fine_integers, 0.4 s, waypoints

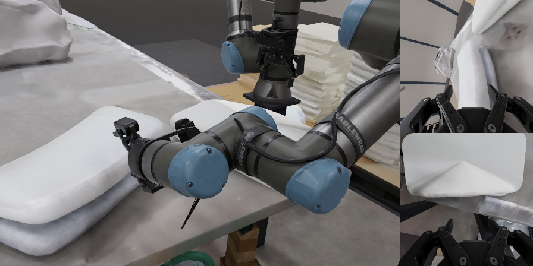R 215 -136 161, 0 0 -100, 24 -97 0, 88. L 793 12 151, -7 -93 -37, -22 38 -90, 87. Camera 1096 674 563, -53 -72 -45, -82 57 5
21462,-13648,16073,-31161,-3799,-49,8758,79288,1158,15077,2123,-24522,16433,8745

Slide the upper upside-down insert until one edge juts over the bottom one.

21473,-11932,13572,-31146,-4040,19,8760,79280,1152,15066,2119,-24529,16434,8747
